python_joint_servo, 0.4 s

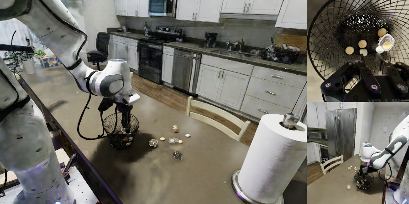R joints -7 -12 18 -159 -1 151 56, 391 60 70, 6 -6 -100, 68 73 0, 31. Camera -11 -507 590, 63 62 -47, 72 -70 4
arm.servo_j([-0.118, -0.212, 0.314, -2.781, -0.013, 2.631, 0.973])
arm.gripper.move(0.031)

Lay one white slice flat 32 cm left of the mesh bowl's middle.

arm.servo_j([-0.153, -0.166, 0.325, -2.801, -0.074, 2.706, 1.046])
arm.gripper.move(0.032)
